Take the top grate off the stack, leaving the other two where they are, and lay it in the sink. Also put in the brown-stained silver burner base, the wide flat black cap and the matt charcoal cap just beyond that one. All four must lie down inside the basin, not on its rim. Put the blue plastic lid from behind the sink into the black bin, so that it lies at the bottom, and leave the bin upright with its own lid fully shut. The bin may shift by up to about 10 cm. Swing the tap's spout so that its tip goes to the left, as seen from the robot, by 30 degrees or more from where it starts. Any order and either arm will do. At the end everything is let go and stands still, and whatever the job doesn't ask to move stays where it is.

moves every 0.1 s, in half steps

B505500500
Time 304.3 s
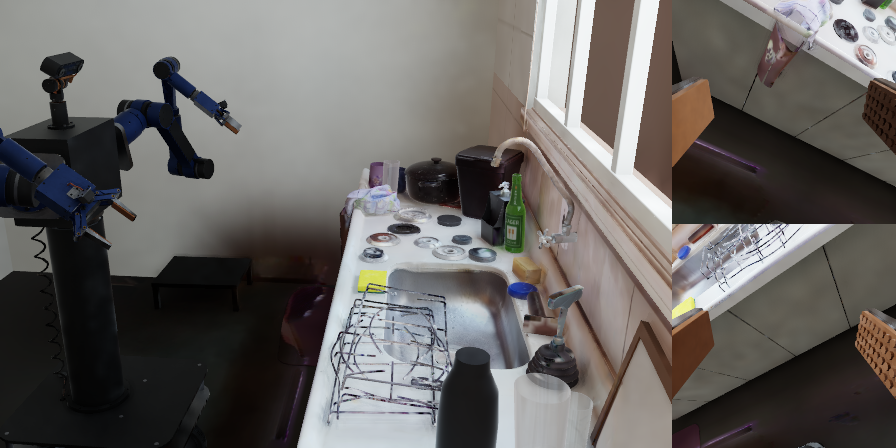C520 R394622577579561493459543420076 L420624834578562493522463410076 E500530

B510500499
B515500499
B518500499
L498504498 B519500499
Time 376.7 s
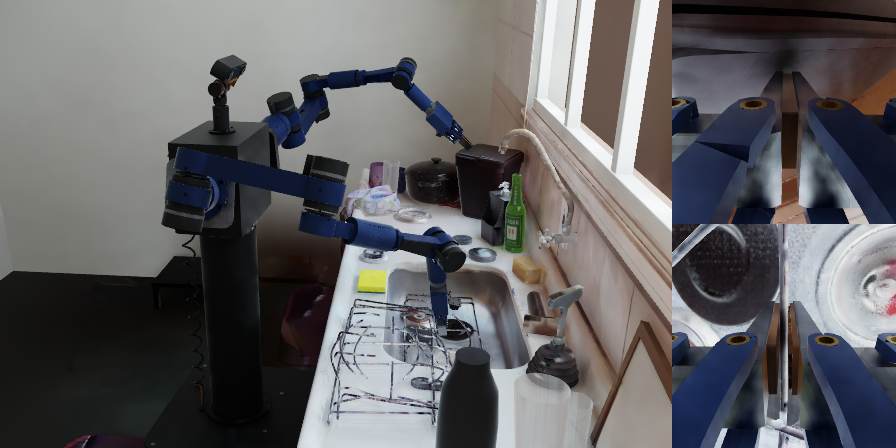C520 R574721653517592534492536407004 L617634821573568508524464590000 E500530

hold
hold
hold
L500504500
L500504500
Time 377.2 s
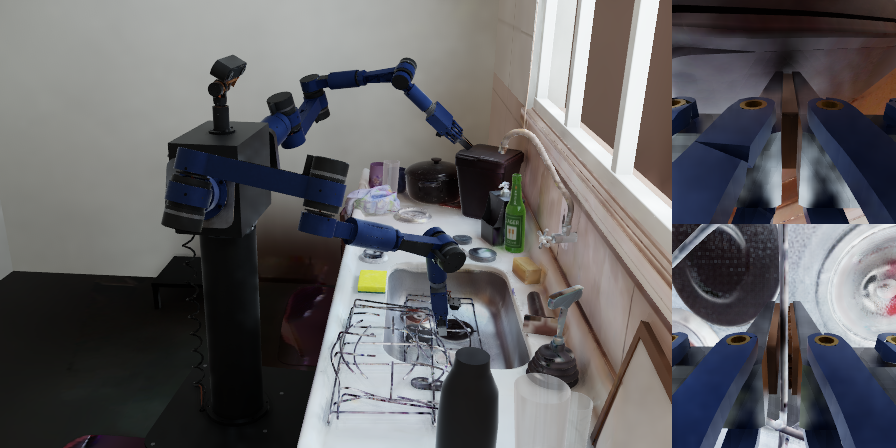C520 R574721653517592535492536407004 L617635821573568508524464590000 E500530

L498506500
L500506500
L500506500
L500504500
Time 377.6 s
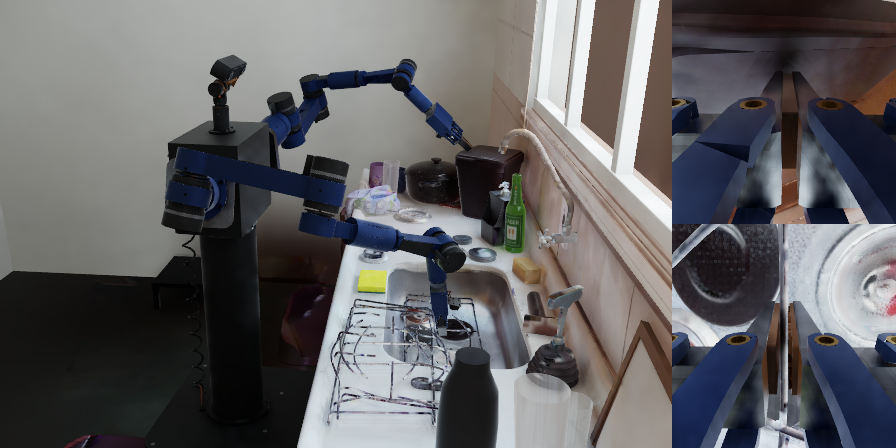C520 R574721653517592535492536407004 L617636821573568508524464590000 E500530

L500504500
L500500500
L500500500
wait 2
L500490500
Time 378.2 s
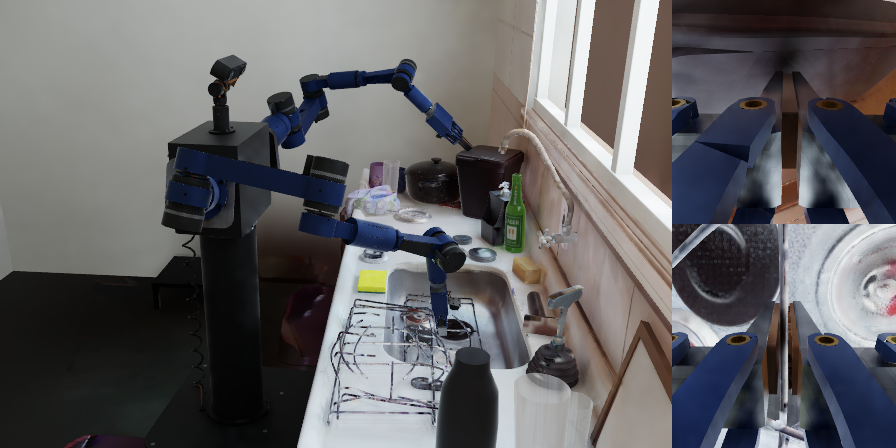C520 R574721653517592535492536407004 L617635821573568508524464590000 E500530

L500480500
L500488500
hold
hold
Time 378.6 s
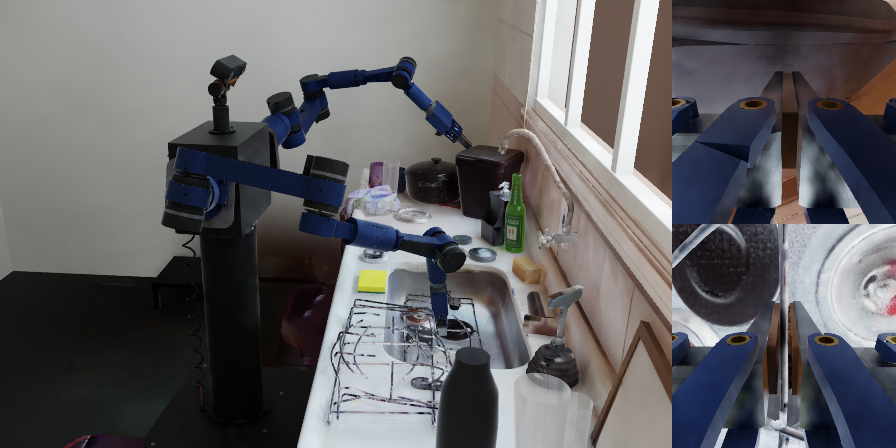C520 R574721653517592535492536407004 L617634821573568509523464590000 E500530

hold
R500500500500500500524 L496494499500500500540
R500498500500500500524 L491486498500500500540
R497486494500500500520 L483470497500500500540
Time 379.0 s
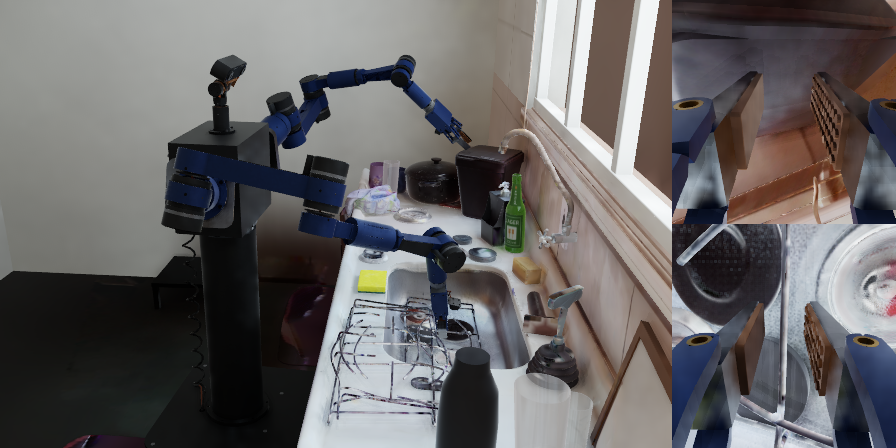C520 R573721653516592535492536407025 L616632821573568509524463590034 E500530

R496472489 L475460496500500500540
R494450481 L471450495500500498535
R489434476 L469446496500500498523
R489416463501500504500 L473450497500500498508
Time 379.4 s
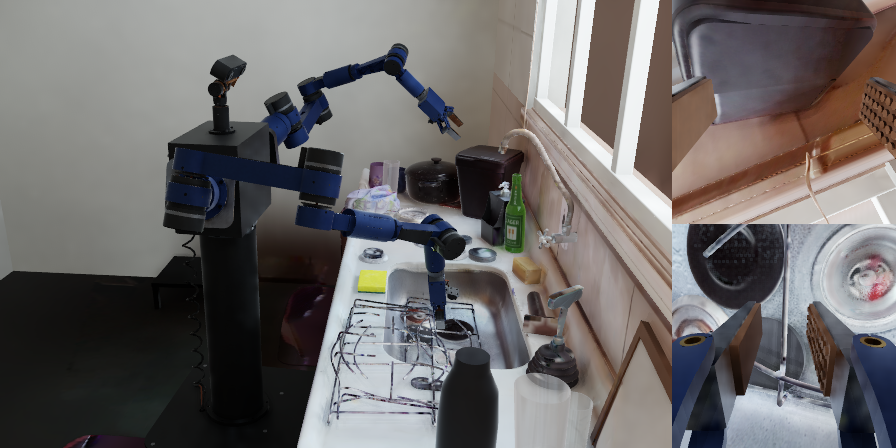C520 R571709649515593535492536407026 L609622820573568509523463590073 E500530

R490402457503500508500 L475454496
R491390453505500507500 L481466495
R489384449506498509500 L489476496
R489388451506498509500 L496490499
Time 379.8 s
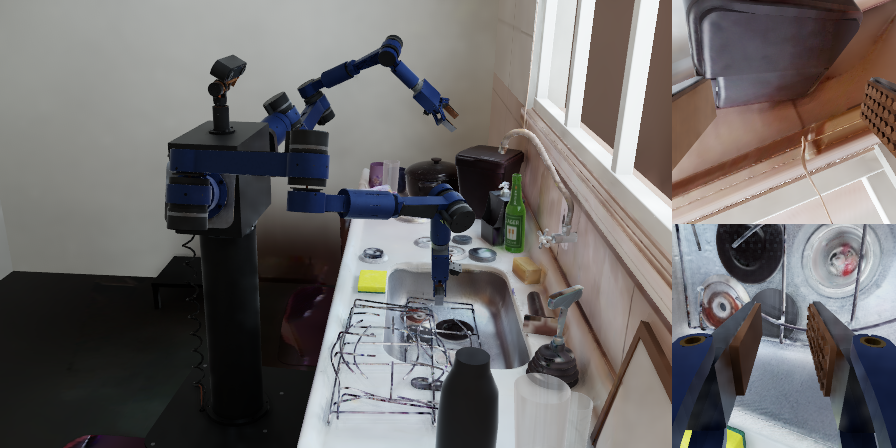C520 R567690640509592538491538408026 L605615820573568509523463590074 E500530

R492394455505500507500
R494424467503500506500
R498452478
R498478490
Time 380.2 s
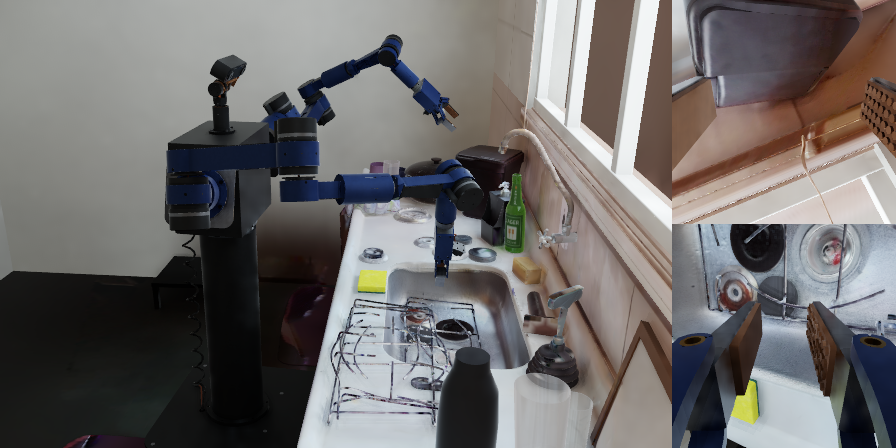C520 R566673632504592540490540409026 L605615820573568509523463590074 E500530

R500494498
hold
hold
hold
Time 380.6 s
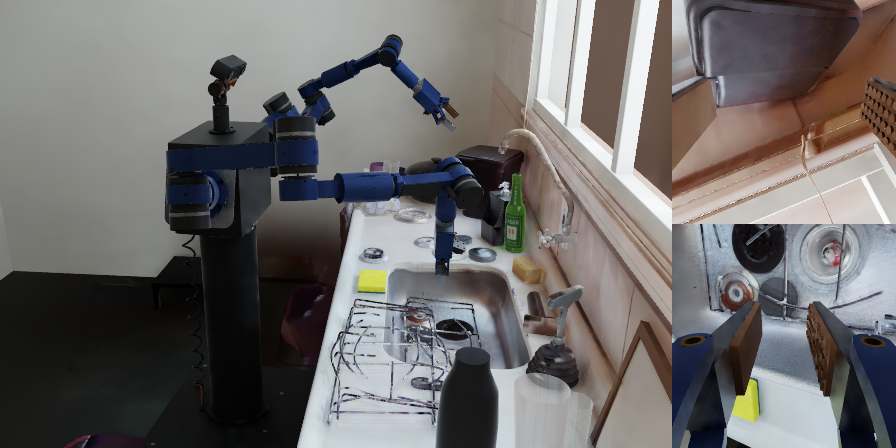C520 R566671632505592540490540409026 L605615820573568509523463590074 E500530

hold
hold
hold
hold
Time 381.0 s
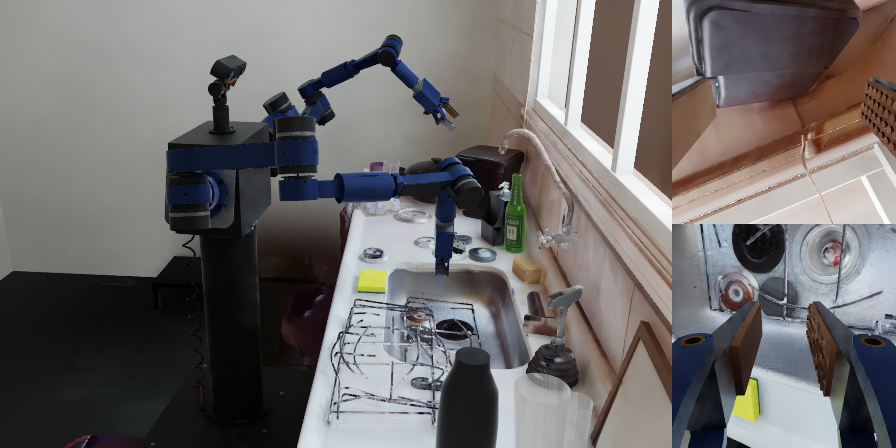C520 R566671632505592540490540409026 L605615820573568509523463590074 E500530

hold
hold
hold
hold
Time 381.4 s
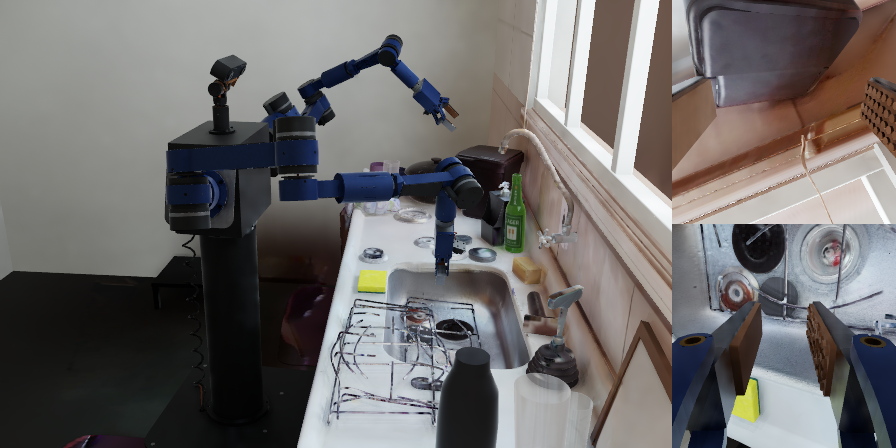C520 R566671632505592540490540409026 L605615820573568509523463590074 E500530

hold
hold
hold
hold
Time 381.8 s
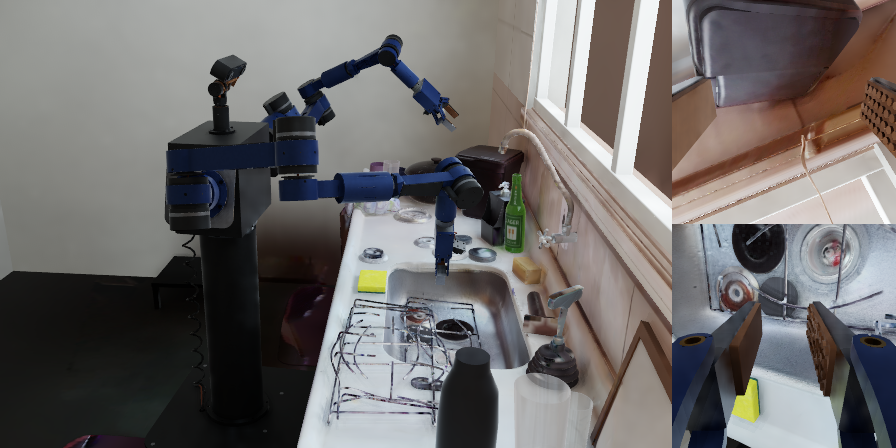C520 R566671632505592540490540409026 L605615820573568509523463590074 E500530

done
